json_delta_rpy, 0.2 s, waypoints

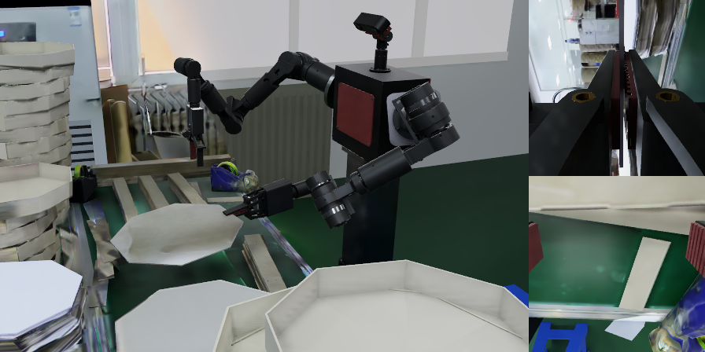R 444 -427 188, 0 2 -100, 2 -100 -2, 86. L 480 116 206, 97 23 -9, -8 -3 -100, 3. Camera 938 1678 920, -32 -88 -34, -94 34 0

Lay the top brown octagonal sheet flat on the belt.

{"right": {"position": {"x": 1.4, "y": 1.4, "z": 2.0}, "rotation": {"roll": 0.0, "pitch": -0.1, "yaw": 0.0}}, "left": {"position": {"x": -5.6, "y": 1.7, "z": -83.5}, "rotation": {"roll": -2.7, "pitch": 12.5, "yaw": -0.3}, "grip": 0.00}}
